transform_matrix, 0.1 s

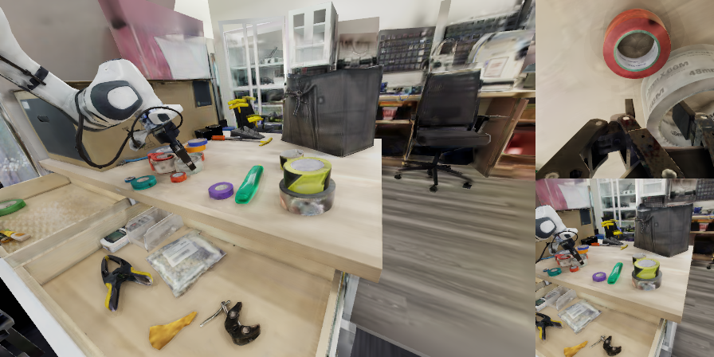R 721 -54 35, 29 -18 -94, 54 84 0, 42. Camera 269 -600 281, 79 42 -44, 43 -90 -7
matrix: -0.793 0.535 0.291 0.721 0.503 0.845 -0.183 -0.054 -0.344 0.001 -0.939 0.035; gripper: 0.042

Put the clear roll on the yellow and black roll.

matrix: -0.801 0.525 0.289 0.722 0.493 0.851 -0.181 -0.054 -0.341 -0.002 -0.940 0.033; gripper: 0.043
